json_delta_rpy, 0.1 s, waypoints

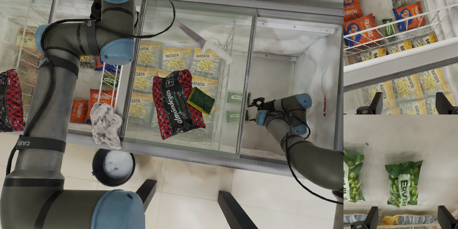R 640 -282 110, -20 54 -82, -97 -23 9, 79. L 771 328 632, 5 19 -98, 97 -26 0, 71. Camera 462 83 1343, 9 7 -99, 14 -99 -6

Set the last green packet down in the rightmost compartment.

{"right": {"position": {"x": -0.1, "y": 0.0, "z": -0.1}, "rotation": {"roll": 0.5, "pitch": 0.6, "yaw": 0.0}, "grip": 0.89}, "left": {"position": {"x": -6.6, "y": 75.7, "z": -9.9}, "rotation": {"roll": -0.9, "pitch": 0.1, "yaw": 0.6}, "grip": 0.80}}
